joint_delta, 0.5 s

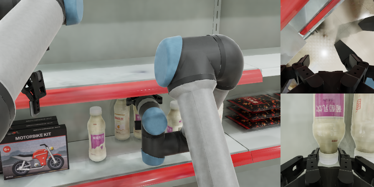R joints -180 -53 111 -237 -101 180, 710 -173 179, 98 -19 -2, 19 98 0, 37. L joints -203 -116 101 -74 -90 18, 322 270 315, -1 -1 -100, -65 -76 1, 85. Camera -487 257 610, 89 -32 -32, -34 -94 0

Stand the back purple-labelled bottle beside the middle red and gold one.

R500487500509500500463
